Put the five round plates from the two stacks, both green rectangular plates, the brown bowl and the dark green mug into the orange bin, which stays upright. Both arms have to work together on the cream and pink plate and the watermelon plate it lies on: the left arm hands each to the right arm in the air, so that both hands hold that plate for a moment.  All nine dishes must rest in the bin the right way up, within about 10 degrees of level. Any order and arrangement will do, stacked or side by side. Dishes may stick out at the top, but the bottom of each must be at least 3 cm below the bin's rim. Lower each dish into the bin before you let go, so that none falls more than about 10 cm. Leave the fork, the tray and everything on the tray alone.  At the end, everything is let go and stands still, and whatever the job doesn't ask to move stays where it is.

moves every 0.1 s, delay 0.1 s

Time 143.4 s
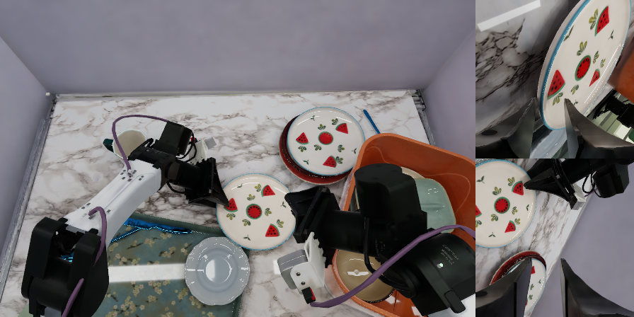C563 R521636293426562528455425548031 L490687314567574502574433499031

L501498499
L501498499
L500500498501500500493
L499502498501500500493
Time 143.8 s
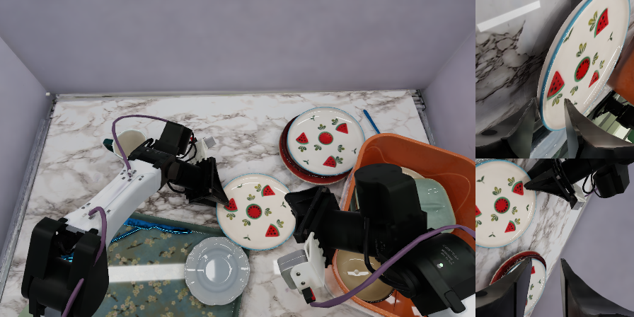C563 R521636293426562528455425548031 L490687315567574503574433499030

L497504498501500500484
L496503497500500500488
L495502498500500500484
L495501498500500500492
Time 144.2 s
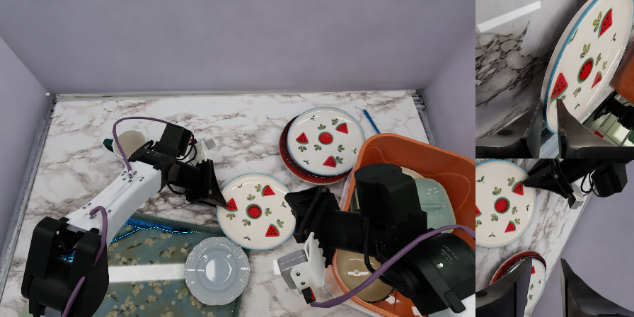C563 R521636293426562528455425548031 L490689314567574503574433499011

L495500498500500500490
L495500498500500500493
L495500498499500500493
L495500497499500500493
